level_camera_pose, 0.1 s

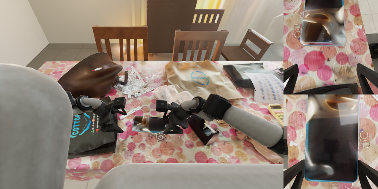R 105 524 332, -50 87 3, 7 0 100, 77. L -83 519 341, 69 73 -5, -7 -1 -100, 88. Base. Camera 657, 0 71 70, 100 0 0
R526631333450587503507500600077 L479630335569573495493499400088 B500500500

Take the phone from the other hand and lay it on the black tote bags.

R525630334450586503507500600054 L481629336570571494492499400090
